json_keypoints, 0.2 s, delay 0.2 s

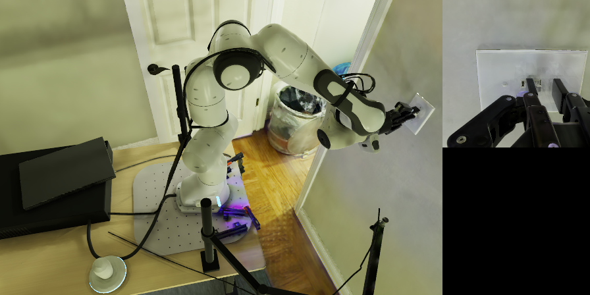R 675 -55 346, 99 14 0, 0 0 100, 21. Camera -94 -653 1073, 12 62 -78, 98 -19 0
{"arm": {"points": [555.8, -71.9, 345.7, 674.6, -54.6, 325.6, 674.5, -54.6, 366.5]}}

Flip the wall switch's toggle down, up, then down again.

{"arm": {"points": [558.3, -72.1, 339.6, 677.0, -55.1, 319.2, 677.1, -54.9, 359.0]}}
